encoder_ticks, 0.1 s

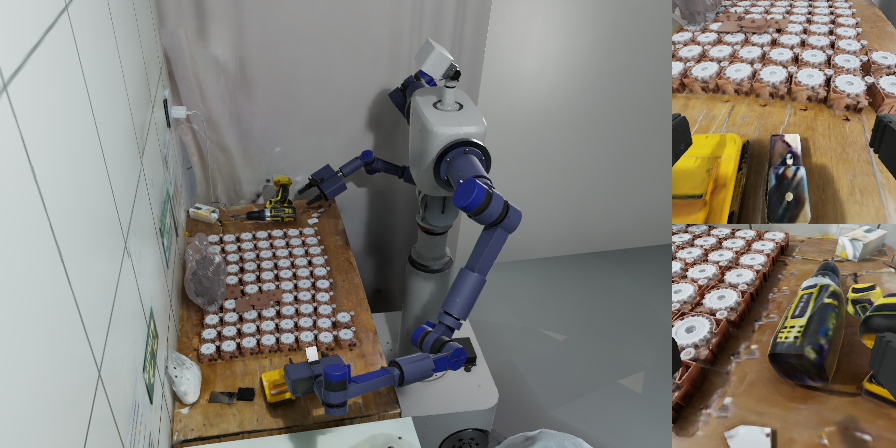R joints -128 120 117 -138 57 61 -74, 417 -295 104, 87 27 -42, 30 -95 0, 81. L joints 53 61 -102 -59 -83 107 85, 468 530 118, 16 -90 -41, -98 -17 -2, 81. Camera 515 1619 1291, -9 -82 -56, -99 11 0
593,3412,3381,480,2691,2740,1206,81,2655,2744,885,1375,1103,3270,3019,81

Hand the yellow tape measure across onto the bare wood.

594,3410,3383,481,2691,2744,1206,82,2657,2744,886,1376,1105,3270,3021,82
